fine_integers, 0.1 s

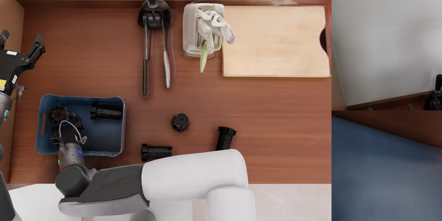R 414 181 69, 66 38 -65, -42 90 9, 41. L 571 207 288, 96 -16 -23, -17 -99 0, 70. Camera 320 -111 849, 16 0 -99, 0 -100 0
41418,18126,6882,-4536,22506,3315,4121,57115,20662,28820,23764,-2039,18799,7040

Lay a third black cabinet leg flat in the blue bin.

41236,17856,7418,-1754,23126,4879,0,57115,20662,28820,23764,-2039,18799,7040
